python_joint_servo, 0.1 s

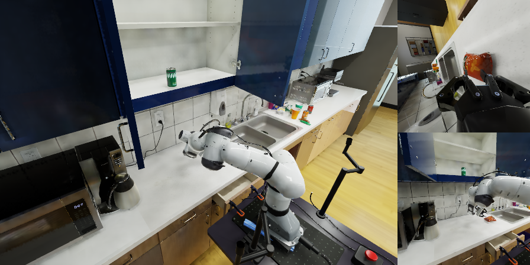R joints 43 72 -56 -88 3 120 20, 623 -174 103, -24 -78 -58, 20 54 -81, 44. Camera -247 695 994, 67 -54 -52, -63 -78 0
arm.servo_j([0.752, 1.257, -0.973, -1.538, 0.052, 2.090, 0.355])
arm.gripper.move(0.044)

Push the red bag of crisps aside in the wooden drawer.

arm.servo_j([0.743, 1.346, -0.973, -1.434, 0.030, 2.029, 0.393])
arm.gripper.move(0.064)
